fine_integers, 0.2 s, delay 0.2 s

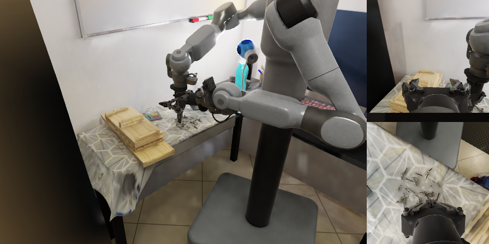R 431 50 19, 0 0 -100, -14 99 0, 0. L 410 200 211, 94 -18 -29, -17 -98 3, 89. Camera -87 1044 682, 39 -77 -51, -89 -45 0
43111,4958,1926,-2157,31300,-24,40,40950,19996,21079,24155,-1857,17920,8940

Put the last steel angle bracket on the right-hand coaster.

43231,4976,3455,-2109,31304,10,0,40950,19996,21079,24155,-1857,17920,8940
